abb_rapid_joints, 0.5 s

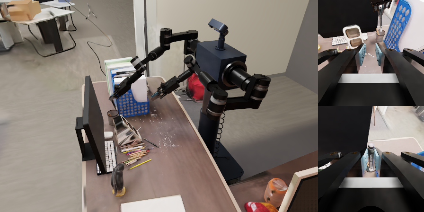R joints 0 99 -34 46 80 63, 704 -215 249, 59 -39 -71, -35 -91 21, 13. L joints -10 87 -98 131 -78 97, 440 -58 289, 73 -26 -63, -33 -95 1, 24. Camera 868 1242 1154, -28 -78 -56, -94 34 0
T_ROB_R: MoveAbsJ [0.4,98.8,-34.1,46.4,80.4,63.0], vmax, fine, tool0;
T_ROB_R: g_MoveTo 13.2;
T_ROB_L: MoveAbsJ [-9.9,87.4,-97.9,130.8,-78.2,97.4], vmax, fine, tool0;
T_ROB_L: g_MoveTo 24.0;

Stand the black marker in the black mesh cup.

T_ROB_R: MoveAbsJ [-4.0,99.2,-34.5,35.5,76.9,65.1], vmax, fine, tool0;
T_ROB_R: g_MoveTo 8.7;
T_ROB_L: g_MoveTo 25.8;
